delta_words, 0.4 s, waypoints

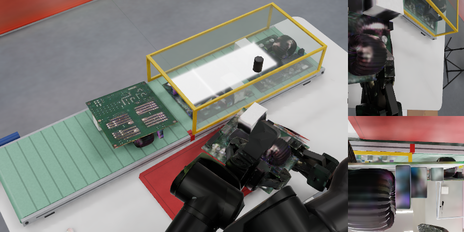R 261 1027 784, -77 0 64, 0 -100 0, 24. L 228 973 707, 49 57 66, 75 11 -65, 93. Camera 1128, 0 76 65, 100 0 0

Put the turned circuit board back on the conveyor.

R tipaway 0 close 24 L right 16 down 22 away 25 ccw 1
